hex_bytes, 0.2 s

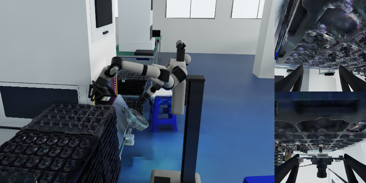R 9 919 2206, -74 67 4, -6 -1 -100, 69. L -266 515 1302, -53 81 -25, 42 -1 -91, 55. Camera 782, 0 34 94, 100 0 0

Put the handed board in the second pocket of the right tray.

7FF8078028057FB8136AF7EC8047F07F97ED80C618
